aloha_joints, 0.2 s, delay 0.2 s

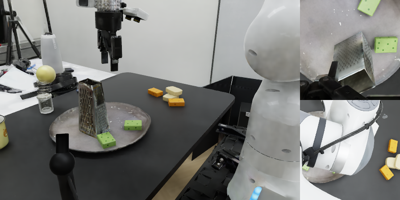R joints -11 -2 1 -136 4 135 -74, 494 -75 227, 3 1 -100, -89 46 -2, 88. Camera -17 438 427, 52 -75 -40, -82 -57 1
[-0.185, -0.043, 0.025, -2.368, 0.065, 2.354, -1.294, 1.00]

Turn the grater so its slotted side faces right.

[-0.142, 0.112, 0.074, -2.193, 0.032, 2.304, -1.685, 1.00]
